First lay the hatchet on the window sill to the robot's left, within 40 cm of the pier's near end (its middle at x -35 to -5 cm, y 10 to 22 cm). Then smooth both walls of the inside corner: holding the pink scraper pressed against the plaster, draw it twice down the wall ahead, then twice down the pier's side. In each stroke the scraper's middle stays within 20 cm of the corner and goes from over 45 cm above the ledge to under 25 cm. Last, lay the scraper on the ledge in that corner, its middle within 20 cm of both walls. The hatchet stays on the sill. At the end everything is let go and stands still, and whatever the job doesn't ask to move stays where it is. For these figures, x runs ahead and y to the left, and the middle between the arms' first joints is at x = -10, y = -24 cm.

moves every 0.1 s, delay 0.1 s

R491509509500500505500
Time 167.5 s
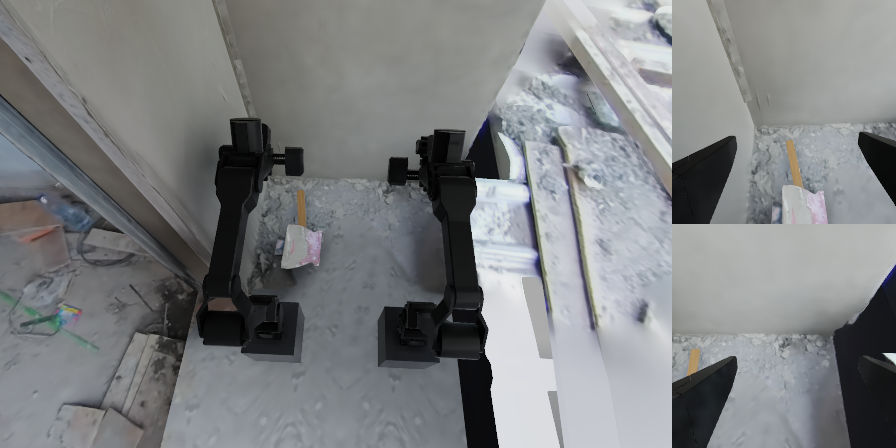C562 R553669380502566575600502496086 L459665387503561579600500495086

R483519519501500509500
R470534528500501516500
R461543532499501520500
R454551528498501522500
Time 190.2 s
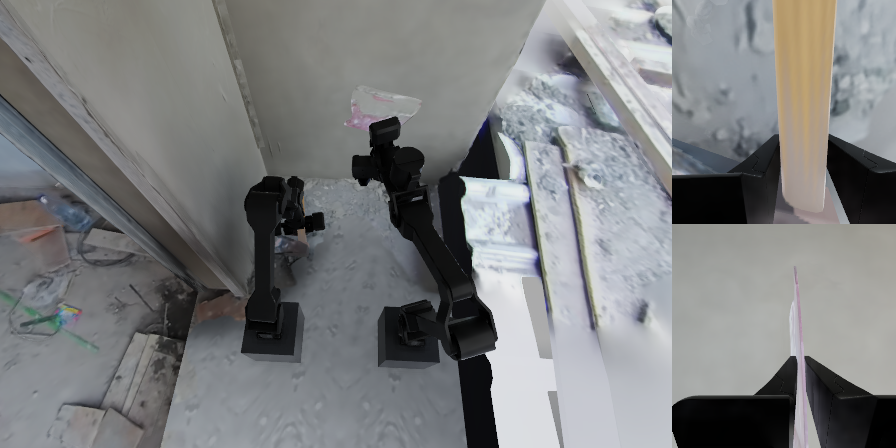C562 R522650395474498596488401495003 L468773385509600500599491509025

L500484500
L500493501
hold
L500498502
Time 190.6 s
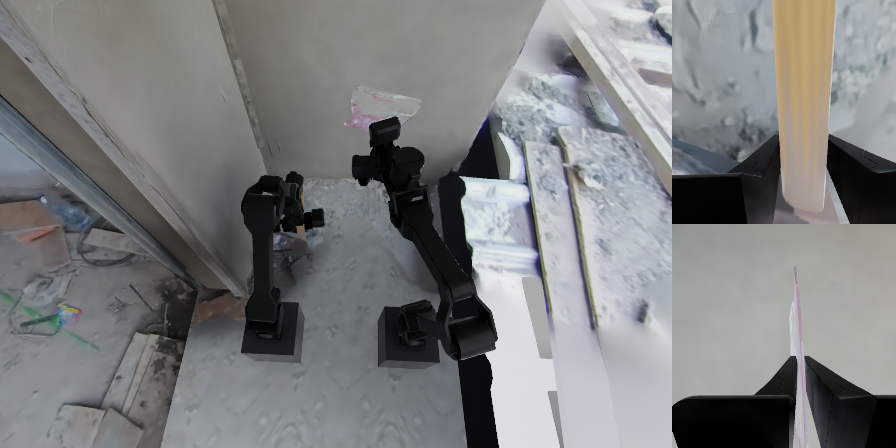C562 R522650395474498596489401495003 L468768385509600500599491509024

L500498502
L500498502
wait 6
L501489500501502500490
L502477500501504500490
L505461497503511500490
L508451494504517501490
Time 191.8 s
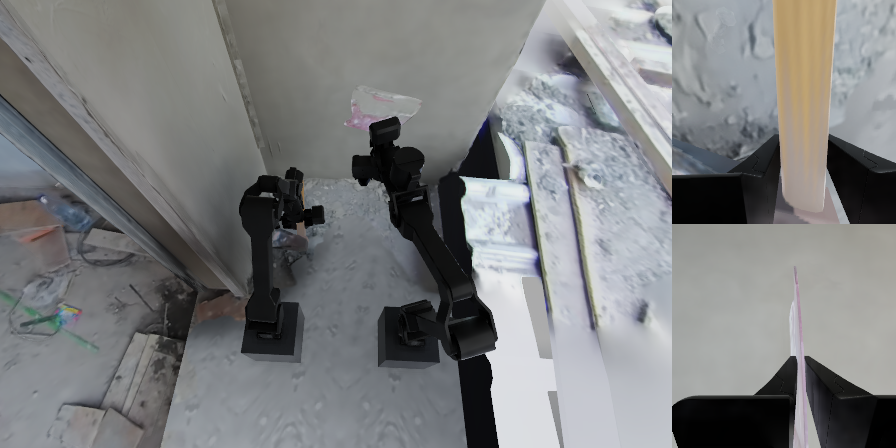C562 R522650395474498596489401495003 L469760385509600502600491503024

L510442488507524502490
L511437483508528502490
L509439477510531503490
L508442475510531503490
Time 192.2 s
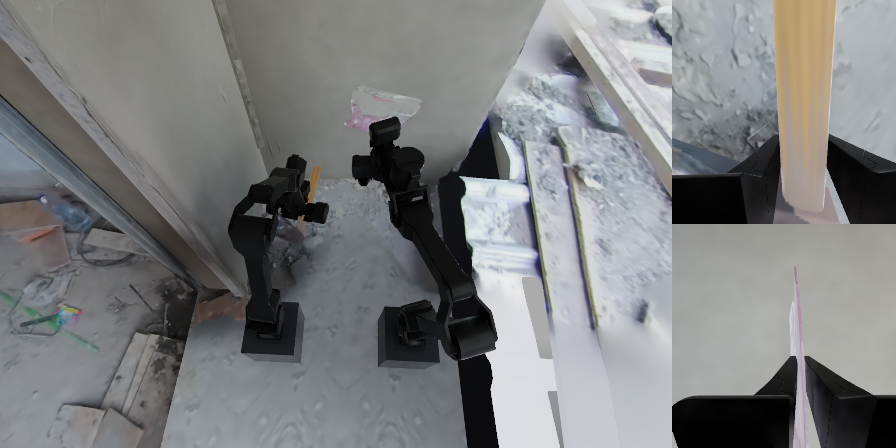C562 R522650395474498596489401495003 L473735380509599510594495466024

L506448471510531504490
L504451470511531505490
L502456467512530505490
L500458466512530506490
